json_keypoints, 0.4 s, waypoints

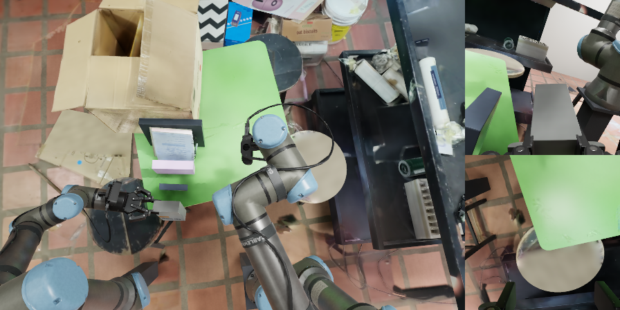R 442 -356 378, -3 -25 -97, 99 -13 1, 75. L 342 76 155, -23 -96 -17, -92 16 35, 37. Camera 286 -150 1270, 20 -7 -98, -10 -99 5
{"right": {"points": [445.6, -325.8, 493.6, 394.9, -350.0, 377.4, 489.3, -362.7, 377.8]}, "left": {"points": [369.7, 191.0, 176.1, 315.7, 80.6, 165.2, 368.7, 71.6, 145.1]}}

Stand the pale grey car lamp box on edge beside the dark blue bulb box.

{"right": {"points": [445.4, -325.9, 493.7, 394.6, -350.1, 377.4, 489.5, -362.9, 378.0]}, "left": {"points": [368.1, 189.1, 178.8, 334.3, 75.9, 155.1, 353.9, 73.0, 150.0]}}
